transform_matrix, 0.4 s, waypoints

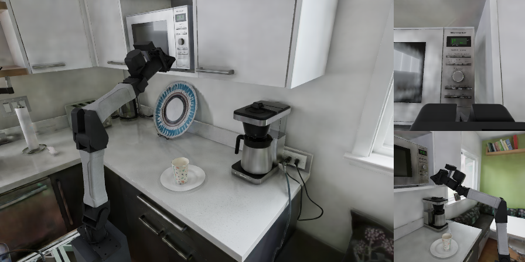R 510 75 575, 88 2 47, 3 -100 0, 0. Camera -212 -673 657, 70 60 -38, 64 -76 -3
matrix: -0.466 0.026 0.885 0.510 -0.011 -1.000 0.024 0.075 0.885 0.001 0.466 0.575; gripper: 0.000

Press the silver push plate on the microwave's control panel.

matrix: -0.480 0.027 0.877 0.524 -0.013 -1.000 0.024 0.075 0.877 0.000 0.481 0.582
